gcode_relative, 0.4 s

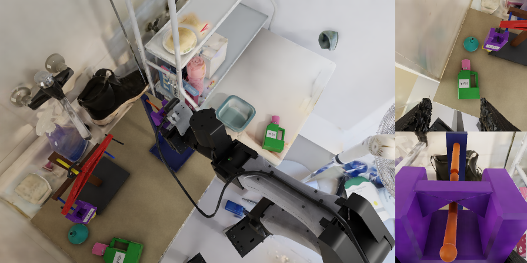R 360 -75 355, 88 24 -41, 26 -96 1, 56. L 118 250 453, 49 39 -78, 63 -78 0, 42. Camera 71 30 987, 32 -23 -92, -58 -81 0

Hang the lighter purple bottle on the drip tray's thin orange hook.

T1 G91 G1 X1.6 Y-0.1 Z-5.6 A0.2 B0.5 C-0.1 S15.5
T2 G91 G1 X0.0 Y0.0 Z0.0 A0.0 B0.0 C0.0 S42.2
